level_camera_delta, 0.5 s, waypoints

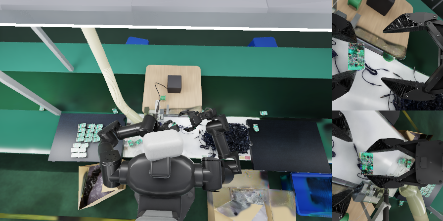R 86 1184 396, -69 72 0, -37 -35 86, 92. L 40 1210 380, 46 74 49, 38 34 -86, 56. Camera 1407, -1 92 39, 100 1 0

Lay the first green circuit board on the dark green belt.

R474523492498499501496 L500500500500500500489
